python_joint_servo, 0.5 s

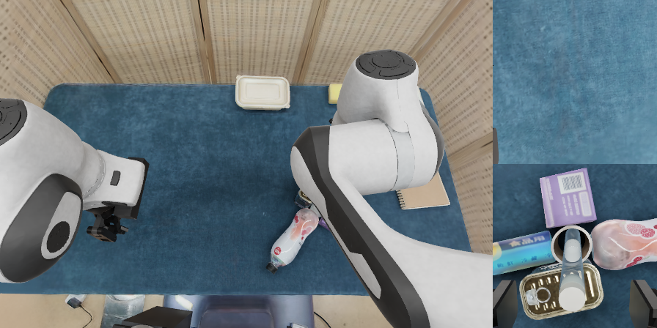R joints -5 -6 17 -127 -6 113 97, 463 -173 267, -13 -14 -98, -80 60 1, 61. L joints 1 -40 1 -153 -1 112 44, 330 259 307, -2 -2 -100, -100 -5 2, 85. Camera 244 16 866, 35 3 -94, 14 -99 1
right.servo_j([-0.080, -0.103, 0.291, -2.225, -0.097, 1.971, 1.687])
right.gripper.move(0.061)
left.servo_j([0.017, -0.695, 0.020, -2.665, -0.012, 1.953, 0.772])
left.gripper.move(0.085)

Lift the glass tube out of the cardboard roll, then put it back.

right.servo_j([-0.078, -0.003, 0.307, -2.148, -0.130, 1.946, 1.818])
